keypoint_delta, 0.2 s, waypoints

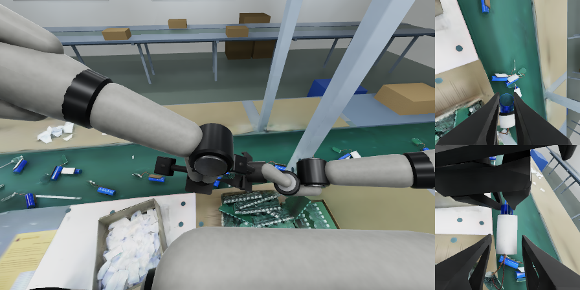R 9 411 284, -88 39 27, 9 -42 90, 41. L -50 399 281, -15 79 60, 16 -58 80, 19. Base. Camera 612, 0 72 70, 100 0 0

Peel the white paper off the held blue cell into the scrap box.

R500502499501495509500501495 L500500500496512484502490514 B500500500
